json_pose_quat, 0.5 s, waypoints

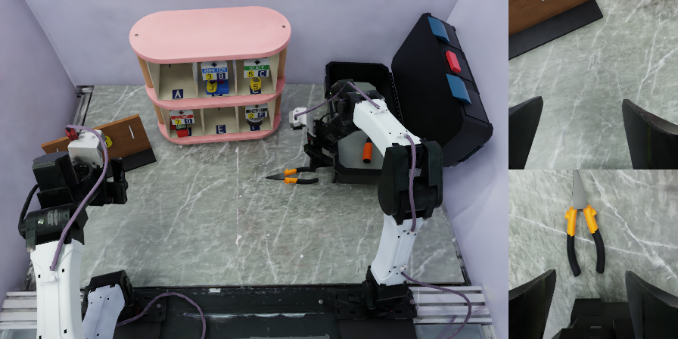R 384 -171 102, 4 60 -80, 100 -8 -1, 66. L 233 325 224, 81 -4 -59, -6 -100 0, 76. Camera -185 13 961, 52 -3 -85, -2 -100 2
{"right": {"position": [0.384, -0.171, 0.102], "rotation": [0.219, -0.697, -0.643, -0.229], "gripper": 0.066}, "left": {"position": [0.233, 0.325, 0.224], "rotation": [0.013, 0.891, -0.024, 0.453], "gripper": 0.076}}

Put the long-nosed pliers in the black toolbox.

{"right": {"position": [0.372, -0.148, 0.060], "rotation": [0.245, -0.662, -0.670, -0.229]}}
